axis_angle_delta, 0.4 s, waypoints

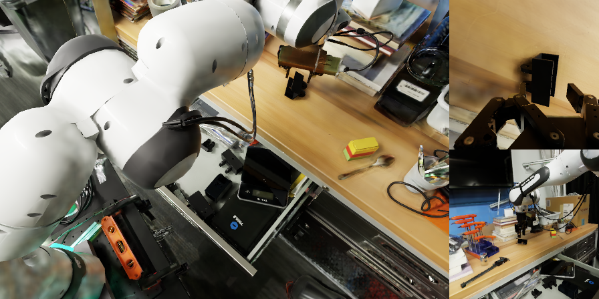R 776 129 411, 7 5 -100, -63 78 -1, 58. Camera 287 -242 1052, 25 40 -88, 83 -55 -2

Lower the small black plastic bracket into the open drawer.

position: 0.6 0.0 -3.5; rotation: 0.46 -0.85 0.27 0.8; gripper: 5.8
